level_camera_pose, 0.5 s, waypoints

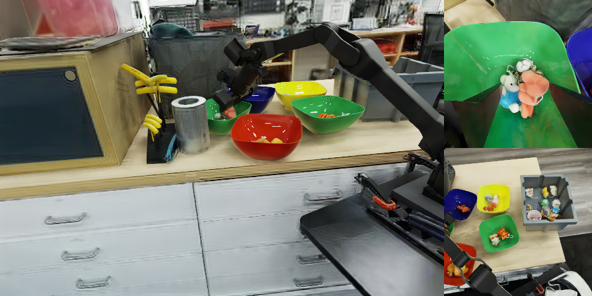R 4 302 848, -44 79 42, 64 -5 76, 67. Camera 387, -3 48 87, 100 6 0
R501575462456579542564495576067

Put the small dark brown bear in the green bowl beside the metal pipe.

R511555457456579542565495576066
